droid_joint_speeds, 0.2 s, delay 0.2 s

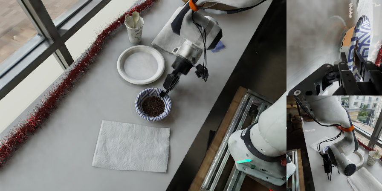R joints -40 24 10 -140 55 116 -70, 379 -14 31, 8 85 -52, 8 51 85, 21. Camera 247 339 750, 25 -37 -89, -84 -54 -1

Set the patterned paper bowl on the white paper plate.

[0.01, 0.00, -0.01, 0.00, 0.01, 0.01, 0.00, 0.76]
